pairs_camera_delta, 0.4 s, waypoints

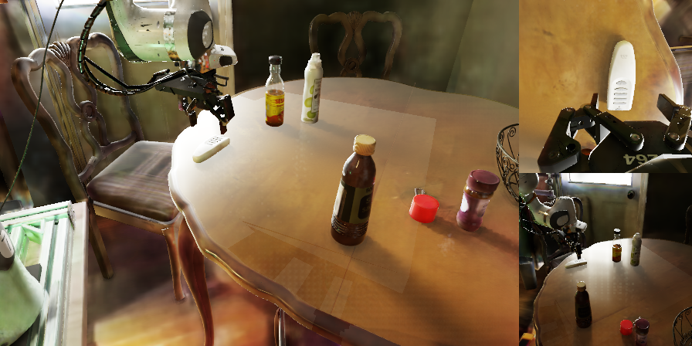R -131 -114 931, 5 77 63, -89 -25 38, 88. Camera 485, 0 -83 -55

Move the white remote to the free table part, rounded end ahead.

position x=-1 y=+42 z=+25 rotation rx=-5.7 ry=-1.4 rz=+2.4
